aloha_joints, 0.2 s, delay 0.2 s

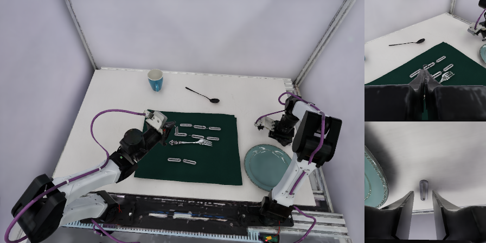R joints -19 116 79 -54 0 -91, 334 -451 18, -2 1 -100, 95 -30 -3, 32. L joints -40 64 25 38 -1 1, 288 65 220, 77 -64 -2, -64 -77 0, 1. Camera -162 28 930, 55 0 -84, 1 -100 1
[-0.703, 1.113, 0.444, 0.655, -0.018, 0.010, 0.01, -0.329, 2.032, 1.377, -0.942, 0.007, -1.582, 0.37]

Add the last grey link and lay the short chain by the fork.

[-0.703, 1.113, 0.444, 0.655, -0.018, 0.010, 0.00, -0.329, 2.033, 1.355, -0.909, 0.004, -1.582, 0.38]
